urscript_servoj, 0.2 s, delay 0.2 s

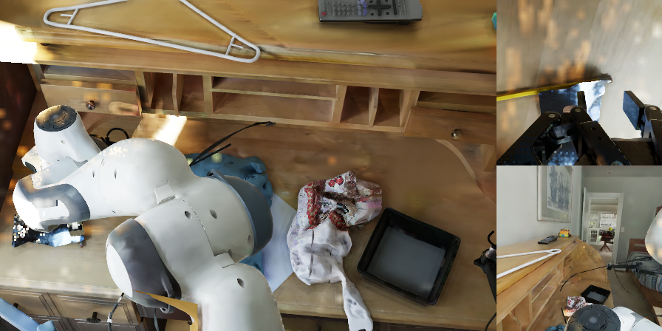R joints 33 34 18 -106 -8 139 -63, 406 505 70, -5 8 -100, -89 -46 1, 39. Camera -188 -26 1352, 54 14 -83, 26 -97 0
servoj([0.5770, 0.5875, 0.3087, -1.8513, -0.1356, 2.4342, -1.0937])
rq_move(135)

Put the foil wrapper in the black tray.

servoj([0.5340, 0.4967, 0.2788, -2.0127, -0.2032, 2.4792, -1.1720])
rq_move(138)
